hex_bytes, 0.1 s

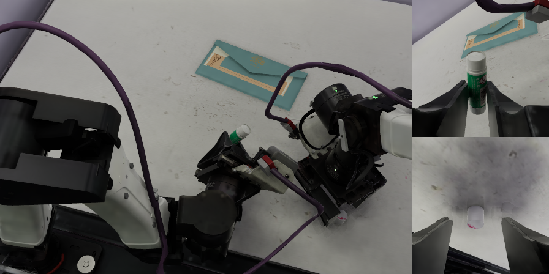R 231 673 267, -2 100 4, 85 0 52, 56. L 45 589 347, 32 0 95, 81 53 -27, 19. Camera 702, 0 86 52, 100 0 0

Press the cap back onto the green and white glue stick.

8068017FB800800800603800800800800800800FFF
